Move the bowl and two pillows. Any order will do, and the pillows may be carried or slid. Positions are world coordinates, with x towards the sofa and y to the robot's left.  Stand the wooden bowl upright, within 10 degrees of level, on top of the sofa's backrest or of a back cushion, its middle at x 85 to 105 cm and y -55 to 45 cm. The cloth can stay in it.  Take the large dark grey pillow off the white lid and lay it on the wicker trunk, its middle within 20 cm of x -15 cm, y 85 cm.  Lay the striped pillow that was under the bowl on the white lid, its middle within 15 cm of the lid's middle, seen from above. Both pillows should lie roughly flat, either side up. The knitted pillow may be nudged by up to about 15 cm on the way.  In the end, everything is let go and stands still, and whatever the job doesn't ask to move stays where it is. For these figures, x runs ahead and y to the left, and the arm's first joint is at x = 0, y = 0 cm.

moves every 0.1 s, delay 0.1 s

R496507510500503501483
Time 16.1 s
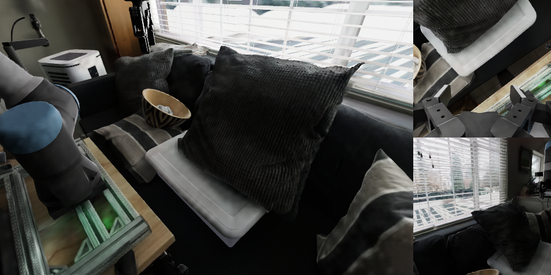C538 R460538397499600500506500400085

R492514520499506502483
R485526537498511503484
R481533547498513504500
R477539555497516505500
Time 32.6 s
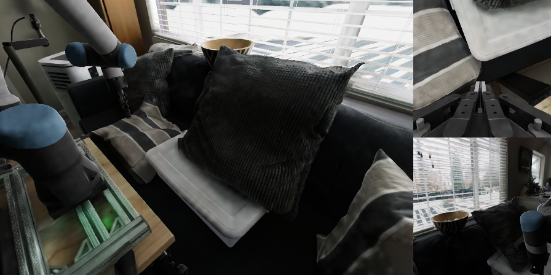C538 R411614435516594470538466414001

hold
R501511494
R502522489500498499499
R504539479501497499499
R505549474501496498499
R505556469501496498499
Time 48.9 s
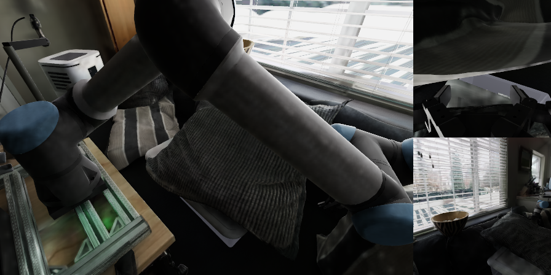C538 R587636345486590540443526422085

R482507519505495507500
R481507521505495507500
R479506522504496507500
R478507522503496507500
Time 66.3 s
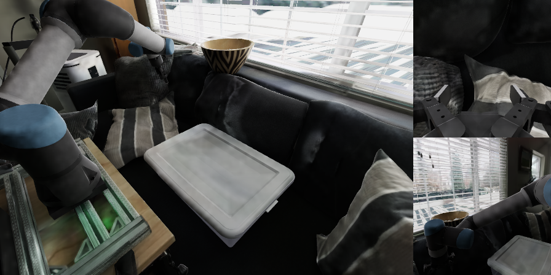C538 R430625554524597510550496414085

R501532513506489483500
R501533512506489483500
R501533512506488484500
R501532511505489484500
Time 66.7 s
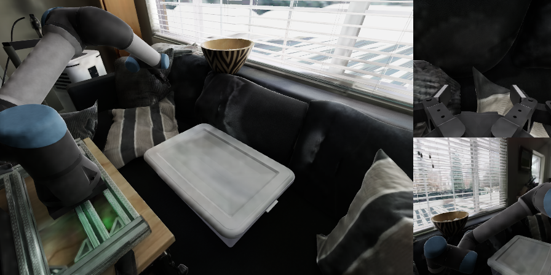C538 R431634559542588523561492421085

R502533507502493486500
R504534502499497488500
R505534497496501491500
R506532494495504493500
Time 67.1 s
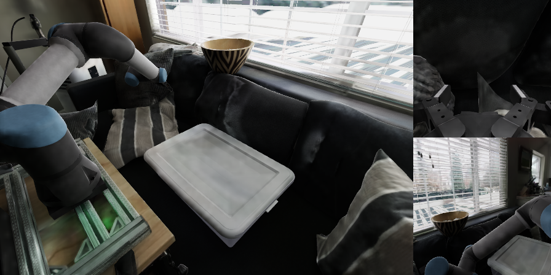C538 R433644561554580527563483425085

R505528492495505495500
R504524492495504496500
R503522492495503496500
R503522492496504496500
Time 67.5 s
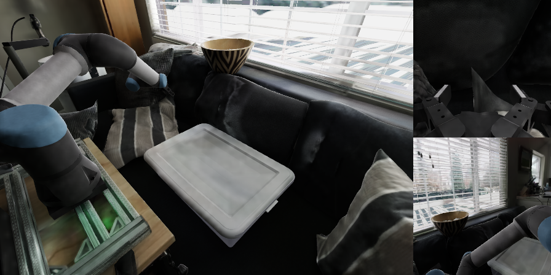C538 R435651559560578519558475422085

R503522491496504496500
R503522491496504496500
R502521491495504496500
R502521491495504496500
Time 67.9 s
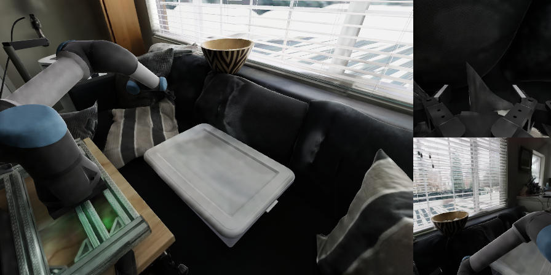C538 R437656557565575512552468421085

R501515494497502498460
R499510496498501499460
R498507498499500500460
R498506498499500500460
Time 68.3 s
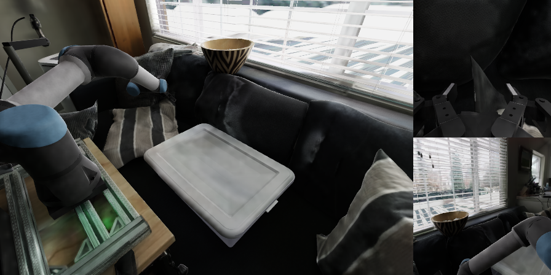C538 R437658556567574509549465420062

R499507498500500500460
R499507497500500500460
R499506497499500500460
R498507497499500501460
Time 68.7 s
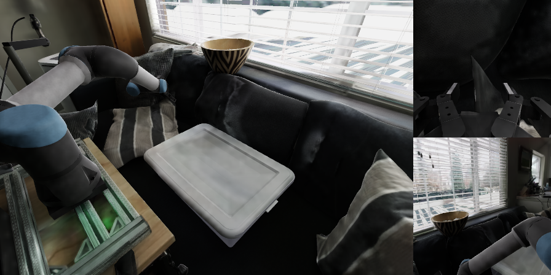C538 R437658556567574510549465420060

R498507497
R498507497
R499506498
R499506497
R498506497
R498506497
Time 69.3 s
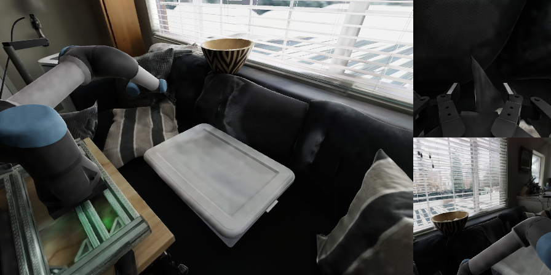C538 R437658556567574509549466420060

R499506498
R499506498
R498506498
R498506497
R499506497
R499506497
R498506498
R499506498
R499506498
R498506498
R499506498
R494500501498502498490
R488495505498504495490
R484487508498506493490
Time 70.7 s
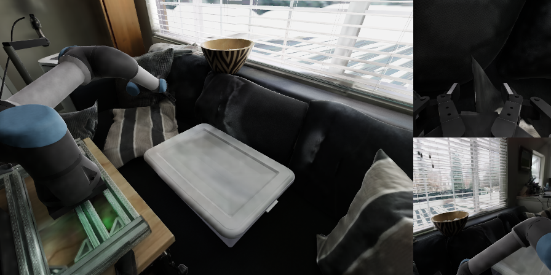C538 R436657557569572507546463419059

R484483508499506493490
R485477507499506494490
R485475506500505494490
R486466503502505495490
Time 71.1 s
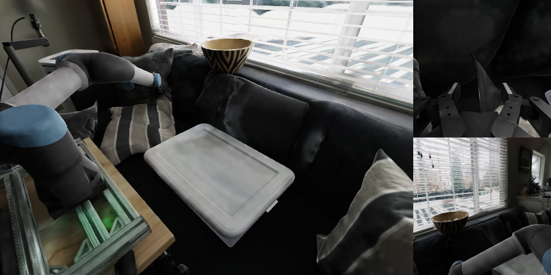C538 R430650559575567501537459417058

R486459501504505495490
R487452498506504496490
R488449497507503497490
R489447495508502498490
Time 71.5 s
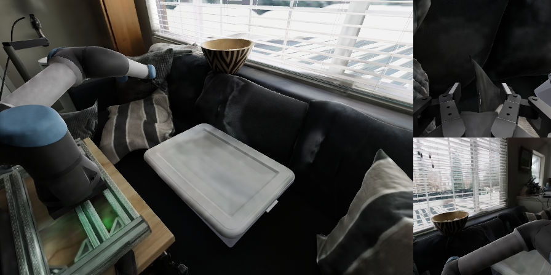C538 R426635558578563500531462413056

R490445495508502498490
R489445494508502499490
R489445493508502499490
R487444491509502500490
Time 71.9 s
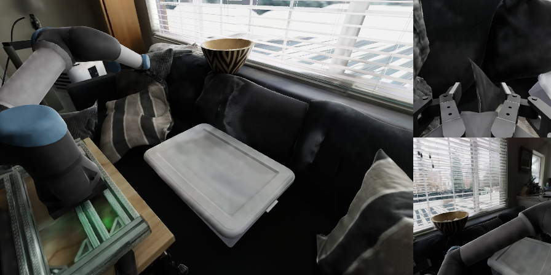C538 R422618556579562504528469409055

R486443490509502500490
R484442489509502501490
R484444488509502501490
R484445486509501502490
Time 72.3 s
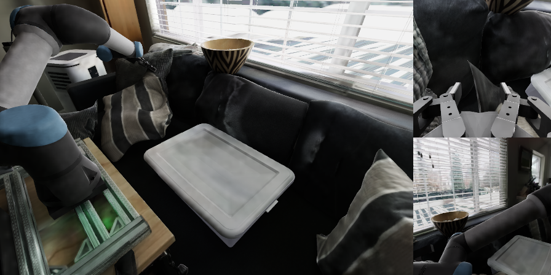C538 R417599552579561508526479406055

R484445485509501502490
R483446483509501503490
R483446482510501503490
R483448479510499504490
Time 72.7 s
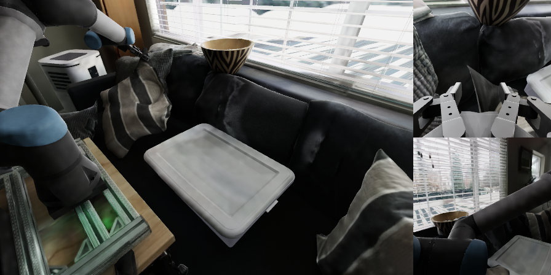C538 R412581545577562513525490404054

R483449478511498504490
R482451475511498504490
R481451474511498503490
R480453472511497502490
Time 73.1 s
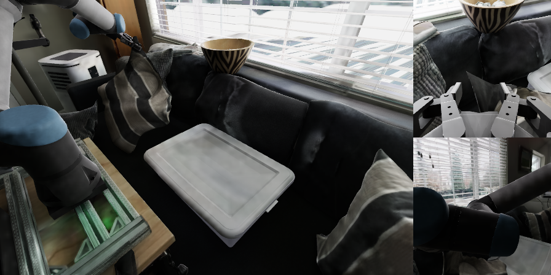C538 R406564537575563523527503404053

R479454471511497501490
R479456469512497500490
R479456468512497499490
R482455467511497499490
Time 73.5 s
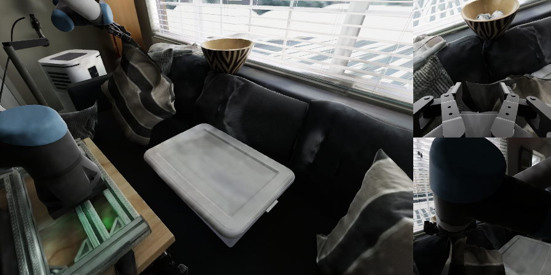C538 R399549526573559534530517406053

R485454467510497499490
R493451468509496500490
R500449468508496500490
R510447471505496501490
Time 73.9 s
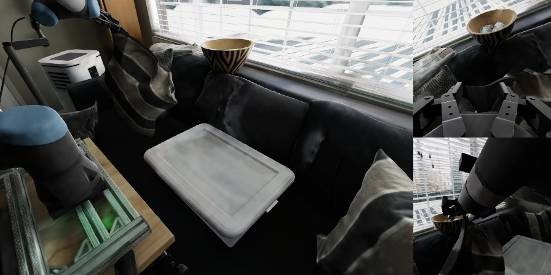C538 R396533514572554543535526410052

R515448473503496502490
R520448476502495503490
R521449476502495503490
R522451477501495502490
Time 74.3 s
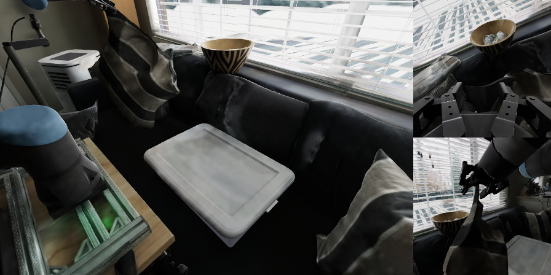C538 R402515505568555549538530413052

R521452477501496502490
R516462482501497502490
R512470486501497502490
R506484493
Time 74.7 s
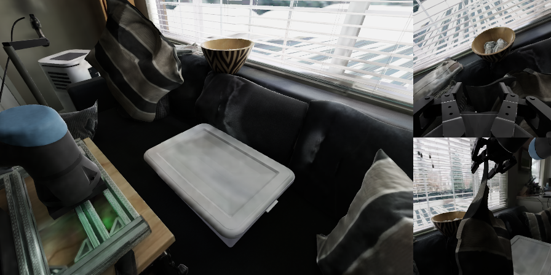C538 R409501498565556552541531414052

R502491497
R499497499
R499497499
R499497500
R499498500
R500498500
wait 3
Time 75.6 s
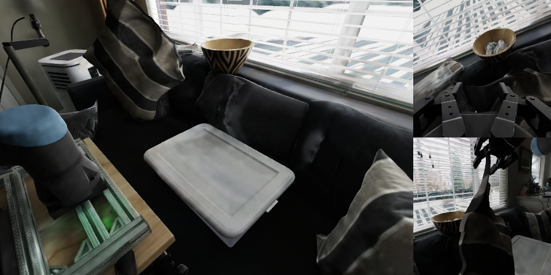C538 R409499497564556553542532415052

hold
R509499491
R518499482500500501490
R533500467499500502490
R541501459499500503490
R549502451498500504490
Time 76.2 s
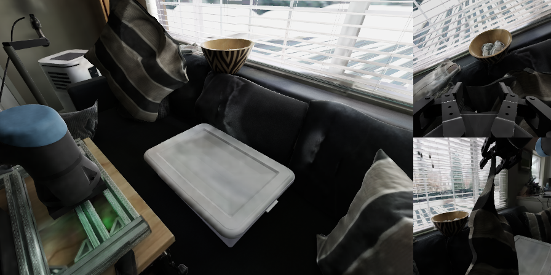C538 R419499488563558552542532415052

R551502449498499504490
R551502448498499504490
R551502447498498503490
R549502446497498504490
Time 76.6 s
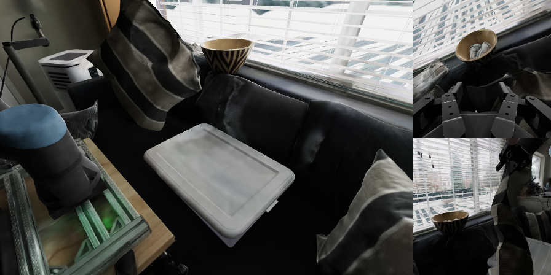C538 R437499469559562552541532415051

R548503445496497504490
R545505443495495504490
R544505442494494504490
R542506441493493504490
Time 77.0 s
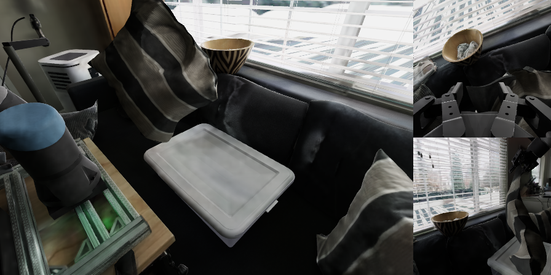C538 R454500449553567552545530416051

R541505441493493505490
R541506441493492504490
R541506440494492505490
R541507442494493504490
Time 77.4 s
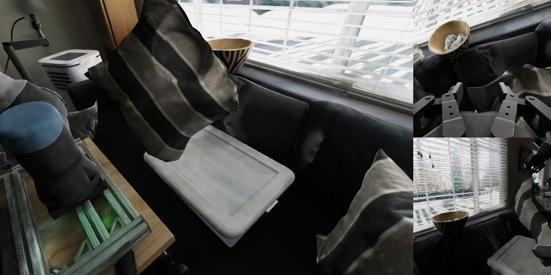C538 R469501427544574550551525418051

R539506443494493504490
R536507449495494502490
R533506453496495502490
R531508457497496501490
